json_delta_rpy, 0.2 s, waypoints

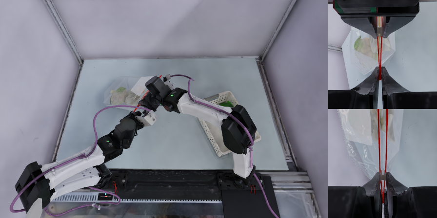R 321 135 173, 52 51 -69, -35 -61 -71, 9. L 268 173 167, 93 -19 -31, -36 -60 -71, 2. Camera -171 9 958, 50 3 -86, 1 -100 -3

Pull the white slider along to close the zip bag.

{"right": {"position": {"x": 28.6, "y": -16.4, "z": -1.0}, "rotation": {"roll": -0.2, "pitch": -0.7, "yaw": 0.5}, "grip": 0.00}, "left": {"position": {"x": -1.2, "y": -1.0, "z": -0.4}, "rotation": {"roll": -0.5, "pitch": -0.3, "yaw": 0.1}, "grip": 0.00}}
